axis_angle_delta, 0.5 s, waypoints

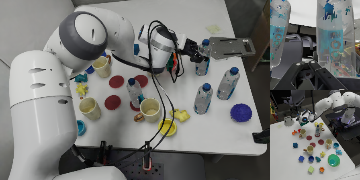R 657 -367 157, 8 -83 -55, 98 15 -9, 62. Camera 16 -196 856, 53 18 -83, 8 -98 -17

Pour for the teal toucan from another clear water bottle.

position: 0.2 9.1 4.0; rotation: -0.01 0.81 0.58 26.4; gripper: 2.2
